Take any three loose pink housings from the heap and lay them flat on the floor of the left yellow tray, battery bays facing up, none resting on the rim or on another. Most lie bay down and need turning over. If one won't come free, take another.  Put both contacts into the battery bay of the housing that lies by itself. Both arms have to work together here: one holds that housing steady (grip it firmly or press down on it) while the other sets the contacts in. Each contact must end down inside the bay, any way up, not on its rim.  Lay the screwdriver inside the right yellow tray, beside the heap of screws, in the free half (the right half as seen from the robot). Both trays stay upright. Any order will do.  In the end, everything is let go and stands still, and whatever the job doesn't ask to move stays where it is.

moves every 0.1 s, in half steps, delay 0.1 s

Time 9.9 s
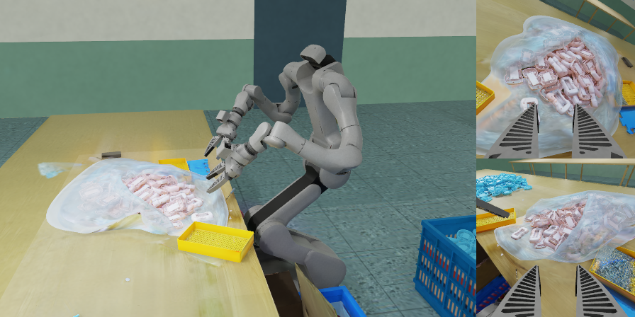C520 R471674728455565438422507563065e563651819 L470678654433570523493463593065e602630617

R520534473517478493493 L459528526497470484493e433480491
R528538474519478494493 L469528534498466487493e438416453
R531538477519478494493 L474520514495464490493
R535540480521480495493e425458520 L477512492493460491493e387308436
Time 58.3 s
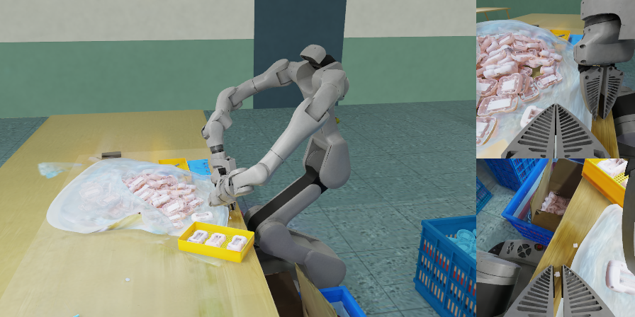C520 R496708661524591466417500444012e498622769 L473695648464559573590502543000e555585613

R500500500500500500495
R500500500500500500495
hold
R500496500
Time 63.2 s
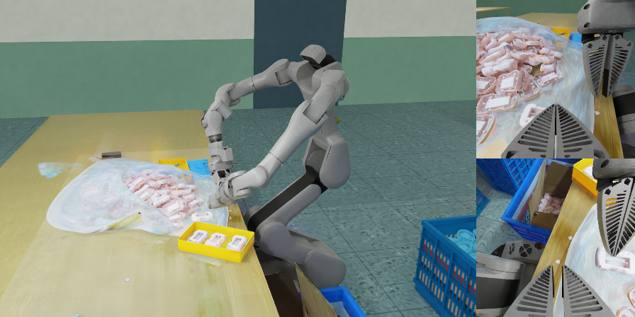C520 R492699667521591464413501451016e496619775 L473697648464559573590502543000e554588614

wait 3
R505510493
R509520486500498500500
R514530479
R514536479502498501500
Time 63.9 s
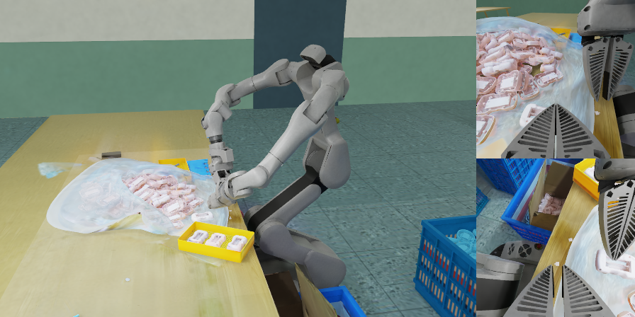C520 R493701664521591464414500449016e496620774 L473697648464559573590502543000e554588614

R512534483
R509528486500498500500
R505522491
R504520495
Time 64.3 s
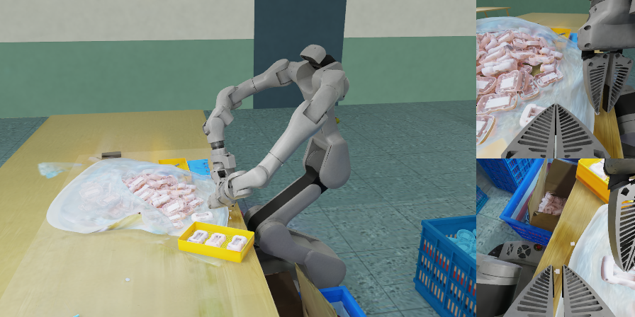C520 R495705662522591465415500448016e498621771 L473697648464559573590502543000e554588614

R503516497
R503514499
R500510500
R500508500
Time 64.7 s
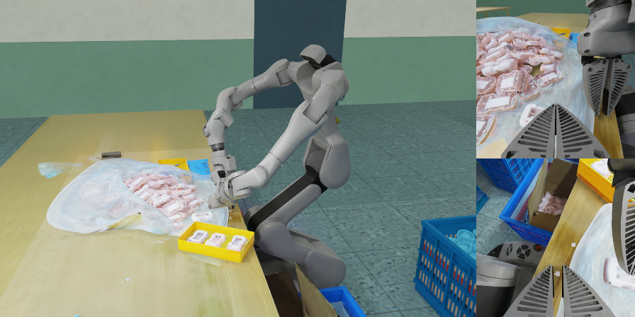C520 R496707661522591465415500448016e498622770 L473697648464559573590502543000e554588614

R500508500
R500508500
R500504500
hold
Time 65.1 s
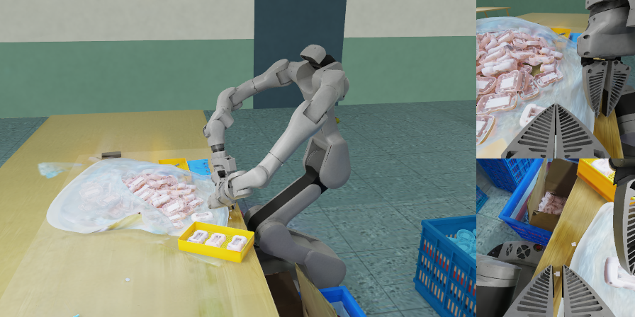C520 R496708661522591465415500448016e499622770 L473697648464559573590502543000e554588614

hold
R499504502
R499504502
R500504500
hold
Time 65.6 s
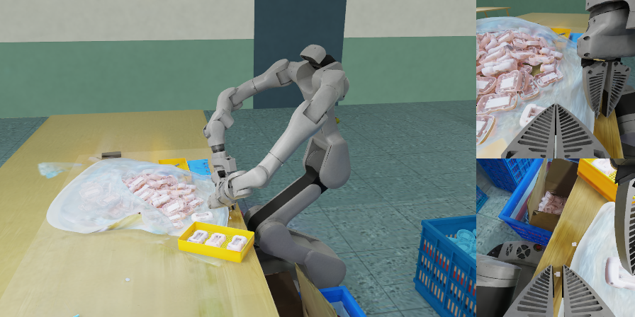C520 R496708661522591465414500448016e499623770 L473697648464559573590502543000e554588614

R500502500
hold
R500502500
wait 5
R500502500500500500495
R500504500500500500495
R500504500500500500495
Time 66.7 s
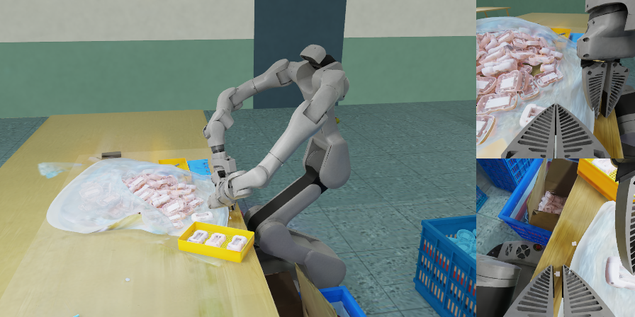C520 R496709661522591465414500448013e499623770 L473697648464559573590502543000e554588614

R500502500500500500495
R499500502500500500495
R499498502500500500495
R501494503
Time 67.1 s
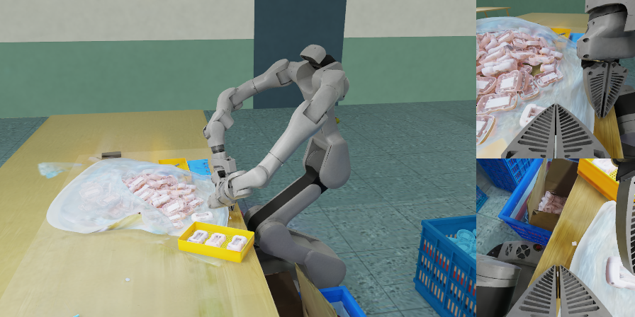C520 R496709661522591465415500448003e499623770 L473697648464559573590502543000e554588614

R502490501
R500480500
R498470499500500500509
R500462500
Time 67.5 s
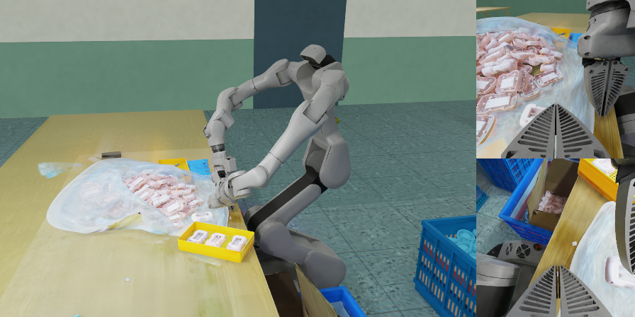C520 R496707662521591465415500448003e498622770 L473697648464559573590502543000e554588614

R501460498
R501474498
R502486501
R504492501
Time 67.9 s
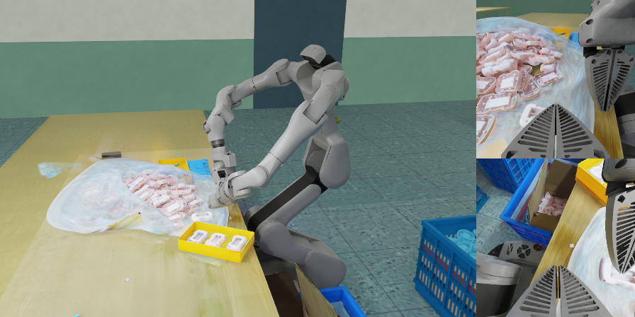C520 R495703662521591465415500448004e497620770 L473697648464559573590502543000e554588614

R503492499
R503492499
R503492499
R502494501
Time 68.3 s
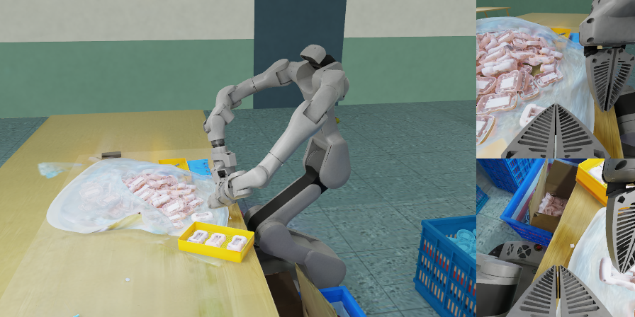C520 R495702662521591465415500448004e497620770 L473697648464559573590502543000e554588614

hold
hold
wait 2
R482492498501506498500
R463484497499514497500
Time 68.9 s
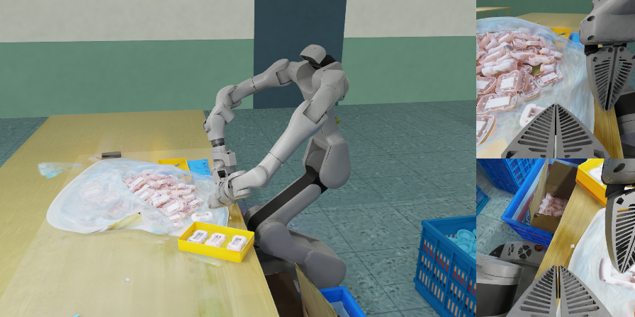C520 R495702662522591465414501448004e497620770 L473697648464559573590502543000e554588614

R438486495498522499500 L499510504
R422494498497526501500 L498518506
R417500496498530499500 L497526509
R417502494498530499500 L497528509
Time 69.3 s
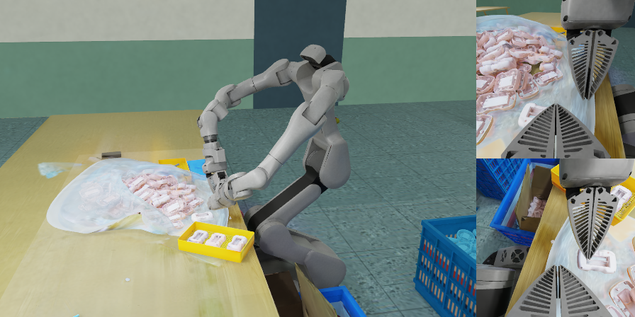C520 R483698660517590460408500462004e497619769 L473700649464559573590502543000e553590615

R420504474498526499500 L498522506
R421504455498524499500 L499514502
R441504428498514499500 L499508502
R461506414 L499506502
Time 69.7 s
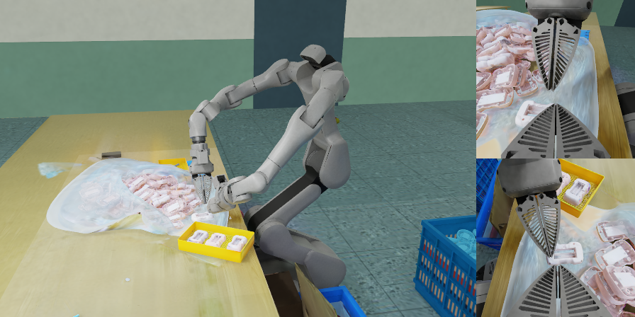C520 R467698654510590457402501479004e498618761 L472703650464559573590502543000e552593616

R483524434 L500504500
R493538461 L501504498
R498534487 L501504498
R503524499 L501506498
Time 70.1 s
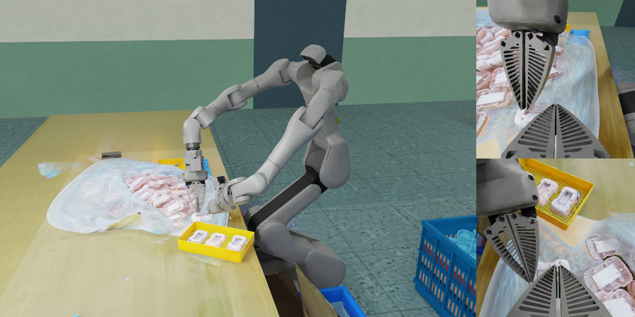C520 R462702643510589456402501480004e504615746 L472704650464559573590502543000e552594617

R501518503 L503506499
R499516504 L503506499
R499512504 L503504499
R498510506 L503504499
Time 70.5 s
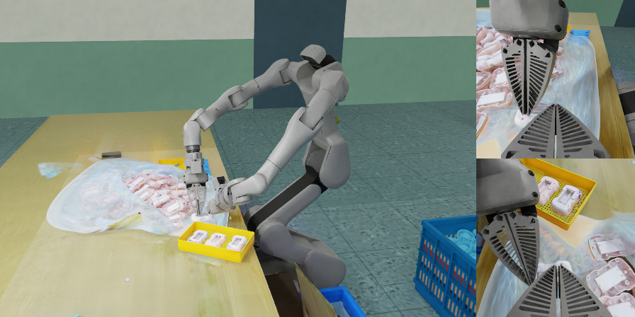C520 R463704642510589456402502480004e505616745 L472704650464558573590502543000e552595617

R498510506 L503504499
R498510506 L503504499
R499510504 L503504499
R497506501 L503504499
L503504499
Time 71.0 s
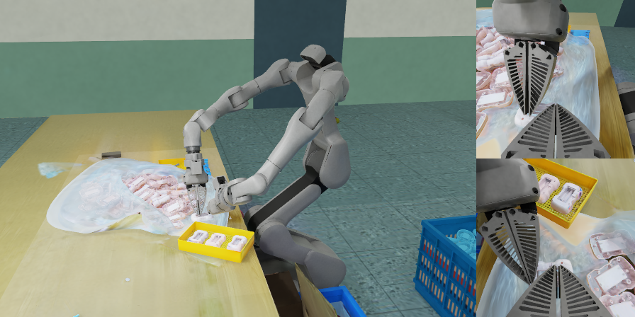C520 R463705643510589456402501480004e505616745 L472704650464558573590502543000e552595617

L503504499
L503504499
L503504499
L503504499
L503504499
L503504499
R500500500500500500514 L503504499
R500500500500500500506 L503504499
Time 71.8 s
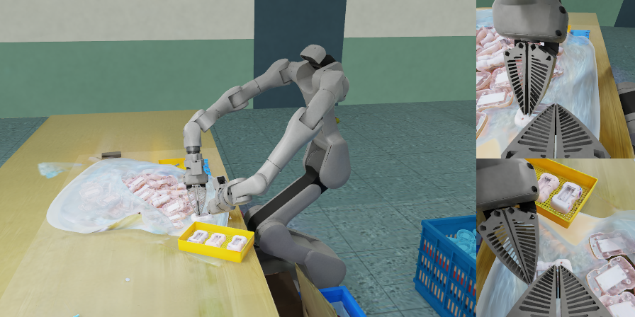C520 R463705643510590457402501480006e505616745 L472704650464558573590502543000e552595617

L503504499
L504504499
L503504499
L503504499
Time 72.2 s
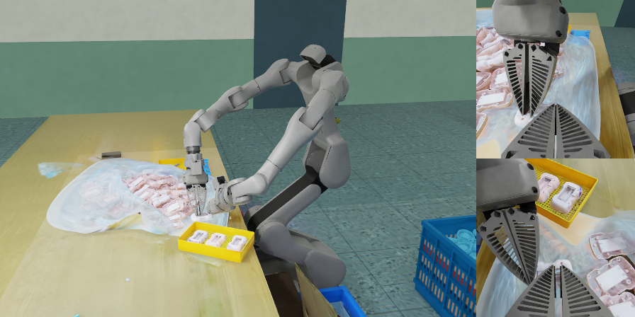C520 R463705643510590456402501480009e504616746 L472704650464558573590502543000e552595617

L503504497
L503504497
L503504497
R504474512 L503504497
R508448524 L503504497
R528454559498498499500 L503504497
R547472587498494499500 L503504499
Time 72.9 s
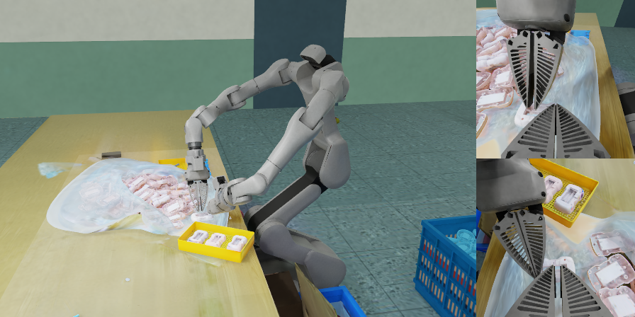C520 R466698648510589456402500478009e501617754 L472704650464558573590502543000e552595617

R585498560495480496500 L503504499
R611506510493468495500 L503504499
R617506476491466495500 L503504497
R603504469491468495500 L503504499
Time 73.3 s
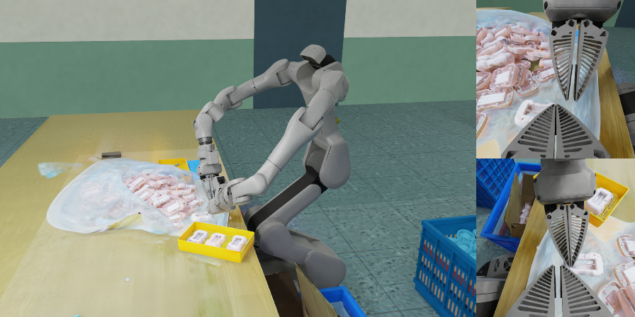C520 R481699654517588456407500464009e498621767 L472704650464558573590502543000e552595617

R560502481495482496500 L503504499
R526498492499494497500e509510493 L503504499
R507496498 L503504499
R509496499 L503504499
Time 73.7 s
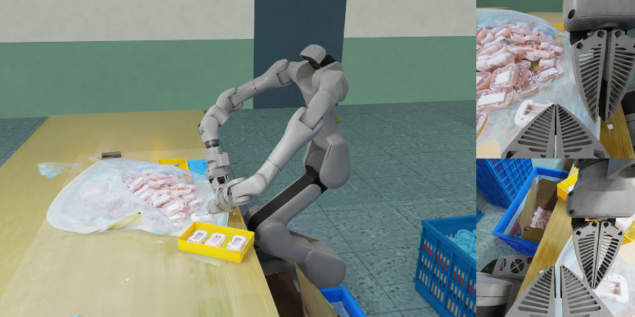C520 R491700651523586455411500454009e500623766 L472704650464558573590502543000e552595617

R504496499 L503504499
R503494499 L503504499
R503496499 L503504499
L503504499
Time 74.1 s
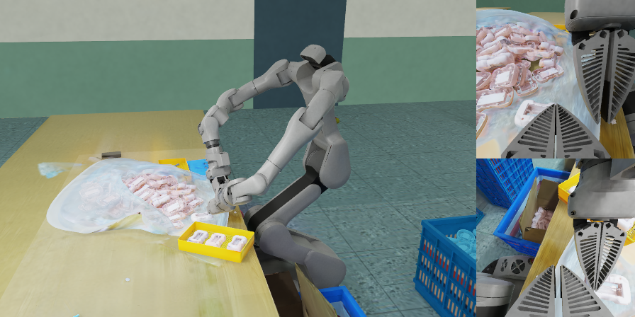C520 R491699651524586455411501454009e500623766 L472704650464558573590502543000e552595617

L503504499
L503504499
L503504499
L503504499
L503504499
R509498522505490504510 L503504499
R519494543510480508510 L503504499
R518496557511474510506 L503504499
R517496559511474510500 L503504499
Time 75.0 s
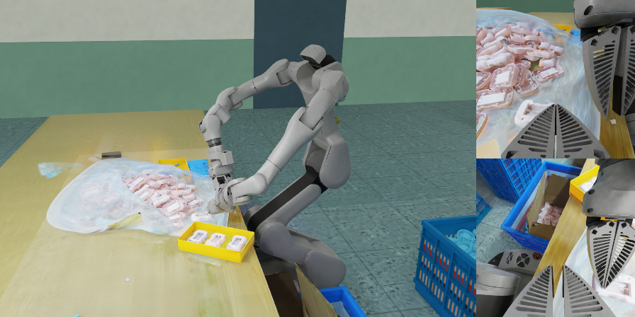C520 R496699658526589463417501444018e498621768 L472704650464558573590502543000e552595617

R508498537508484507500 L503504499
R498496512503494503500 L503504499
R495500502 L503504499
R497502501 L503504499
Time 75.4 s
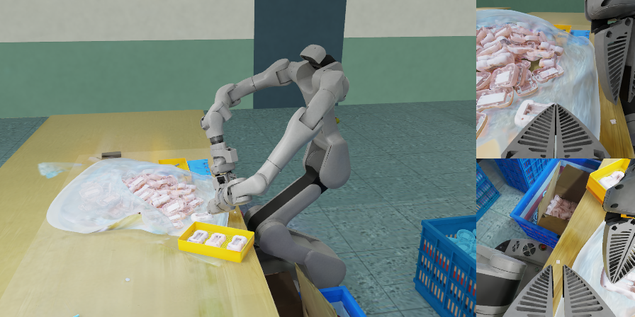C520 R497698663526591468421501439018e496618770 L472704650464558573590502543000e552595617

R496502501 L503504499
R495502502 L503504499
L503504499
L503504499
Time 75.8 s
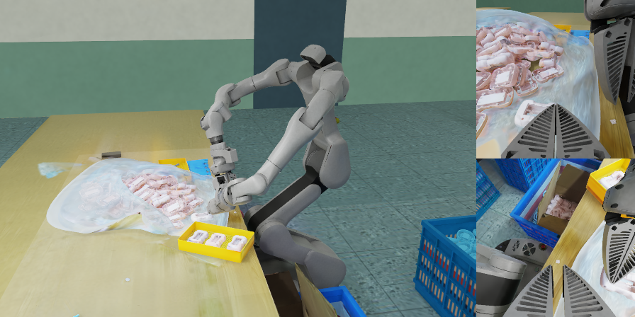C520 R497698663526591468421501439018e496618769 L472704650464558573590502543000e552595617

L503504499
L503504499
L503504499
L503504499
L503504499
R505510491 L503504499
R512520485 L503504499
R518530479 L503504499
R519534477 L503504499
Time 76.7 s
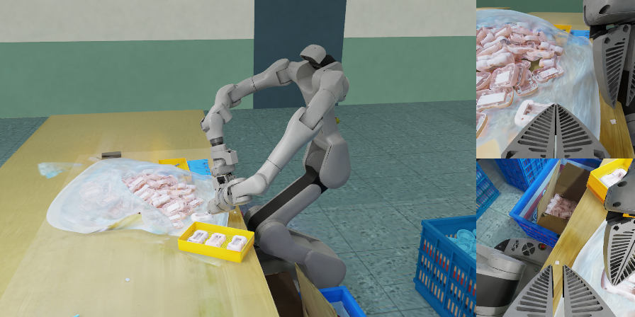C520 R498702661526591468421501439018e497619768 L472704650464558573590502543000e552595617

R516530480 L503504499
R514524484 L503504499
R510518489e502500494 L503504499
R507516492e499498496 L503504499
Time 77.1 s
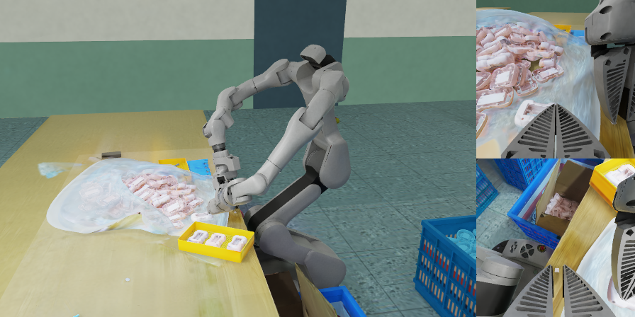C520 R500707658526591469421501439018e499621765 L472704650464558573590502543000e552595617

R503506492 L503504499
R503504492 L503504499
R506502496 L503504499
R506502496 L503504499
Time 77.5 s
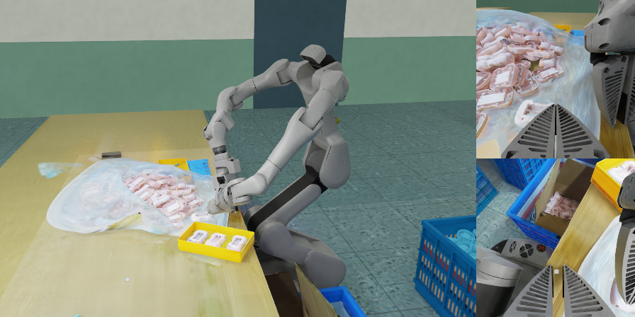C520 R500708658525591468421501439018e499621765 L472704650464558573590502543000e552595617

R506500496 L503504499
R505500498 L503504499
R505500498 L503504499
R505500498 L503504499
R505500498 L503504499
R504502499 L503504499
L503504499
